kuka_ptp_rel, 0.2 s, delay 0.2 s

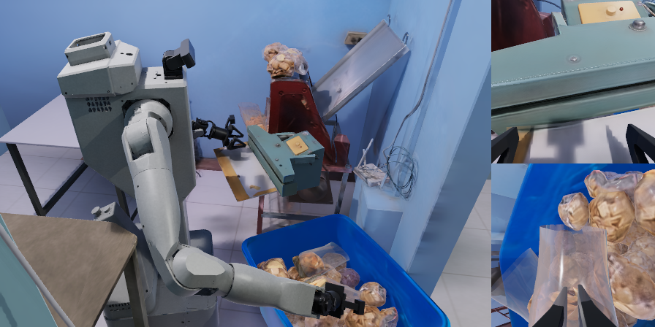R joints -20 -62 45 69 -116 -30 7, 616 -492 -165, 64 43 -63, -27 -65 -71, 9. L joints -41 4 6 -147 5 39 2, 364 246 71, 92 -2 -38, -3 -100 -2, 89. Camera 163 -1223 952, 12 82 -56, 99 -15 0

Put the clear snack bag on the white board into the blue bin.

R: PTP_REL {A1 -0.45, A2 2.02, A3 1.31, A4 -3.90, A5 2.84, A6 0.16, A7 2.74}
R: GRIP(5.7)
